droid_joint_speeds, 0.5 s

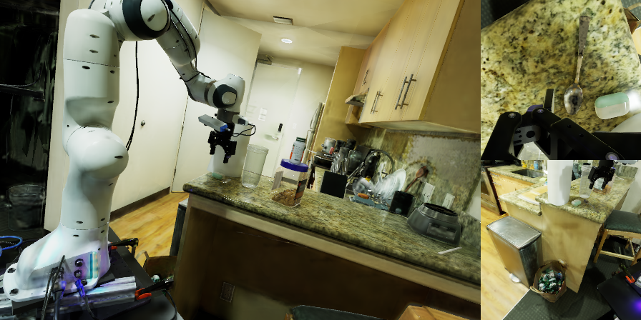R joints -2 -6 13 -126 8 126 5, 522 126 112, 9 11 -99, -2 99 10, 88. Camera -201 -675 341, 72 67 -19, 70 -69 22

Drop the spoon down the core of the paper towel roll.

[0.01, 0.04, 0.00, 0.06, -0.03, -0.06, 0.07, 0.00]
